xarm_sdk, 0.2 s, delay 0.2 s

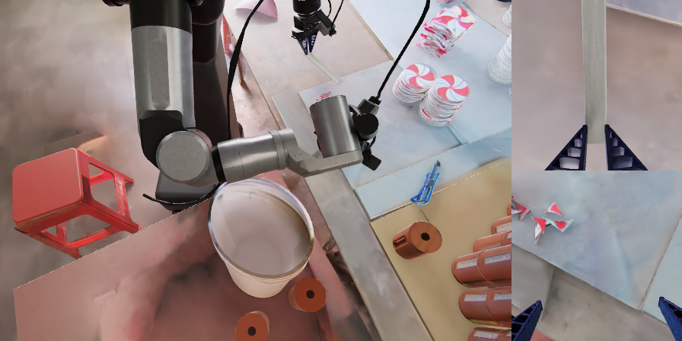R 376 -273 165, 34 47 -82, 81 -59 0, 103. L 286 178 65, 17 -22 -96, -77 -64 0, 17. Camera 186 -665 850, -7 42 -91, 100 6 -5
right.set_servo_cartesian([375.7, -272.7, 164.8, -179.8, -35.1, 54.0])
right.set_gripper_position(850)
left.set_servo_cartesian([285.5, 178.3, 64.6, 179.7, -16.1, -50.2])
left.set_gripper_position(144)

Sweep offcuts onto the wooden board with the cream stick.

right.set_servo_cartesian([375.7, -272.7, 164.7, -179.8, -35.2, 54.0])
left.set_servo_cartesian([335.7, 136.9, 65.4, 180.1, -16.0, -61.6])
left.set_gripper_position(0)
